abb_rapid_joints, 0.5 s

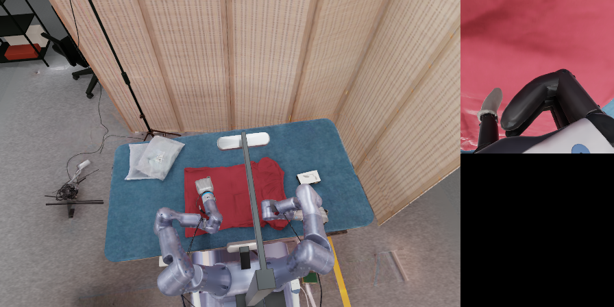R joints 68 -99 19 -84 65 117 -15, 246 -380 65, 15 -11 -98, 6 -99 12, 98, tips -12 73 144, -16 164 139, -22 84 85, -39 81 76, -54 84 60. L joints -63 -101 -32 -96 0 89 66, 448 118 77, 8 -35 -93, 98 20 1, 98, tips 9 76 142, 17 165 139, 25 83 89, 39 87 72, 55 88 60. Camera -138 48 1376, 53 -4 -85, -11 -99 -2
T_ROB_R: MoveAbsJ [67.6,-99.2,18.8,-83.5,65.4,116.9,-15.5], vmax, fine, tool0;
T_ROB_R: g_MoveTo 97.7;
T_ROB_R: Set_thumb [-12.3,73.5,144.1];
T_ROB_R: Set_index [-16.2,164.0,139.4];
T_ROB_R: Set_middle [-21.9,83.7,84.7];
T_ROB_R: Set_ring [-39.2,81.1,76.1];
T_ROB_R: Set_little [-54.4,83.8,60.2];
T_ROB_L: MoveAbsJ [-63.3,-101.5,-31.7,-96.1,0.4,88.9,66.2], vmax, fine, tool0;
T_ROB_L: g_MoveTo 98.1;
T_ROB_L: Set_thumb [9.3,75.8,142.3];
T_ROB_L: Set_index [17.1,165.2,139.4];
T_ROB_L: Set_middle [25.4,83.4,88.5];
T_ROB_L: Set_ring [38.8,86.5,72.0];
T_ROB_L: Set_little [55.2,87.7,60.3];

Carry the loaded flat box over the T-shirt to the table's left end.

T_ROB_R: MoveAbsJ [72.0,-99.4,13.7,-82.3,70.2,113.1,-12.8], vmax, fine, tool0;
T_ROB_R: g_MoveTo 103.6;
T_ROB_L: g_MoveTo 104.0;
T_ROB_L: Set_thumb [9.3,76.6,142.0];
T_ROB_L: Set_index [17.2,164.6,139.6];
